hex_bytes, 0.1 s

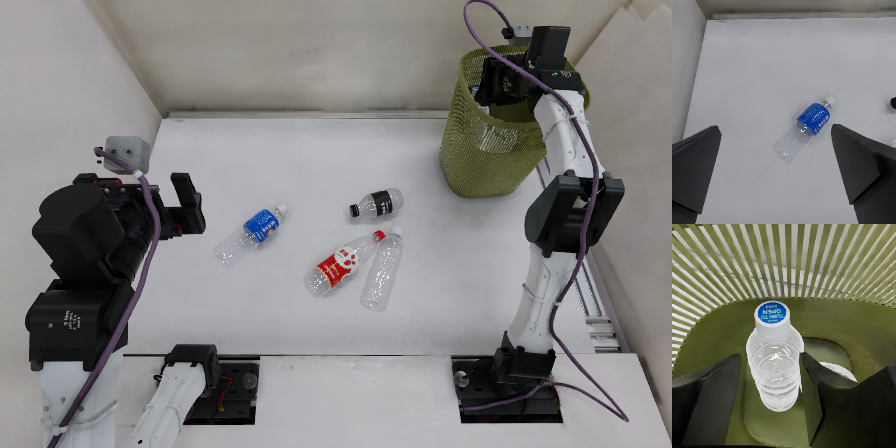R 360 632 720, -18 56 81, 98 4 19, 47. L -268 495 336, -2 28 96, 100 0 2, 89. Camera 852, 0 87 50, 100 0 0

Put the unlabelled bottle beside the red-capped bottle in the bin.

8797DD72D83081678479380080080080080080001E
